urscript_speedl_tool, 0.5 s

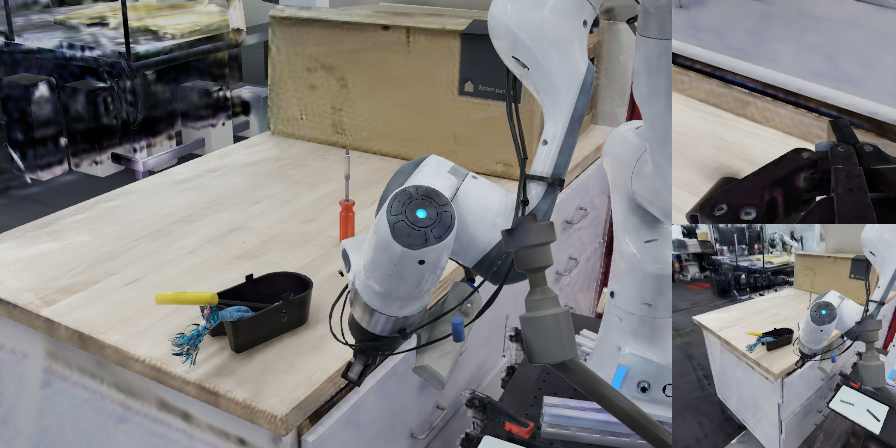R 33 587 899, -15 85 50, -45 39 -80, 0. Camera 620, 0 39 92, 100 0 0

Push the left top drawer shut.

speedl(in_tool([0.050, 0.054, 0.109, 0.08, 0.02, 0.08]), a=5)
rq_move(255)
